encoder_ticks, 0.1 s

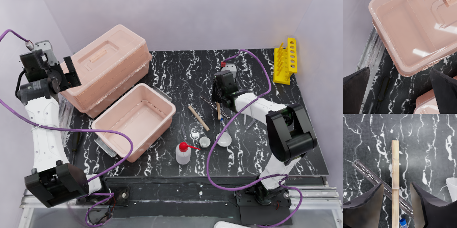R joints 23 99 60 -5 20 18, 422 -180 84, 75 -5 -66, -6 -100 1, 40. L joints 20 73 82 -44 0 0, 335 428 298, 76 28 -58, 35 -94 0, 91. Camera -176 11 941, 50 3 -86, 1 -100 -3
2305,3179,2729,1995,2271,2254,40,2279,2883,2976,1549,2049,2047,91

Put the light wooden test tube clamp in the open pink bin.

2299,3221,2727,2042,2265,2249,40,2279,2883,2976,1549,2049,2047,91
